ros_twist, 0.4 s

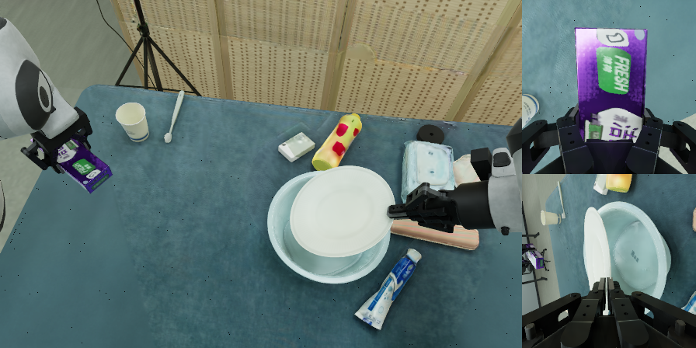R 449 -168 203, 14 75 -64, -11 -63 -76, 2. L 521 500 146, 0 0 -100, -86 50 0, 58. Camera 90 34 847, 53 7 -84, 13 -99 0

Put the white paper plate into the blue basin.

right_twist: {linear: {x: 0.000, y: 0.000, z: -0.048}, angular: {x: 0.00, y: 0.00, z: 0.00}}
right_gripper: {position: 0.000}
left_twist: {linear: {x: 0.000, y: 0.000, z: 0.000}, angular: {x: 0.00, y: 0.00, z: 0.00}}
left_gripper: {position: 0.018}
